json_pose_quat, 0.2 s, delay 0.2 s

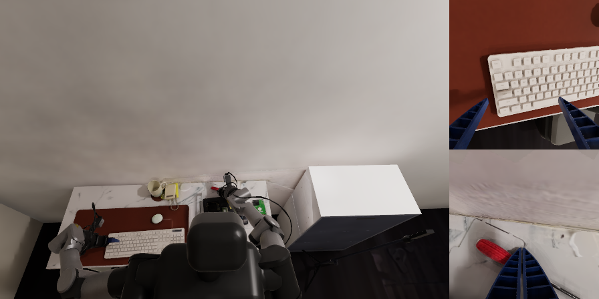R 544 -57 16, 58 27 -76, 20 -96 -19, 2. L 218 561 87, 12 -25 -96, 0 -97 25, 102. Camera -83 -38 1406, 56 -3 -83, -4 -100 1
{"right": {"position": [0.544, -0.057, 0.016], "rotation": [0.124, -0.937, -0.065, -0.320], "gripper": 0.002}, "left": {"position": [0.218, 0.561, 0.087], "rotation": [0.128, 0.990, 0.008, 0.061], "gripper": 0.102}}

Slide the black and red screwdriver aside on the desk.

{"right": {"position": [0.512, -0.055, 0.018], "rotation": [0.130, -0.964, -0.086, -0.214]}, "left": {"position": [0.218, 0.562, 0.087], "rotation": [0.129, 0.990, 0.008, 0.061]}}
